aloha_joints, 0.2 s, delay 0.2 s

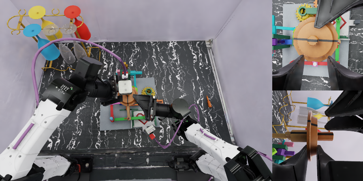R joints 31 79 29 49 -49 -94, 274 -13 236, 16 99 -3, -6 4 100, 15. L joints -32 89 93 -58 33 46, 279 52 273, 14 -73 -67, -99 -8 -13, 41. Camera 73 -3 839, 37 -2 -93, -2 -100 1
[-0.552, 1.547, 1.630, -1.014, 0.576, 0.803, 0.45, 0.540, 1.373, 0.504, 0.851, -0.861, -1.640, 0.16]

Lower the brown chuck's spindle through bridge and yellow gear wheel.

[-0.551, 1.549, 1.660, -1.008, 0.605, 0.789, 0.46, 0.535, 1.392, 0.480, 0.899, -0.873, -1.657, 0.00]
